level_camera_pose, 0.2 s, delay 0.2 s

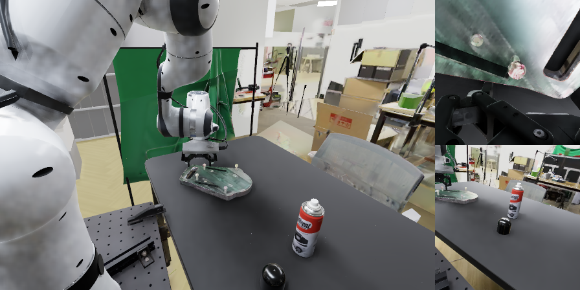R -78 486 785, -2 99 14, -100 -2 -3, 87. Camera 491, 0 43 90, 100 0 0
R480621446498599514400498497087

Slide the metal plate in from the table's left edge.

R480620442499599512400500495088
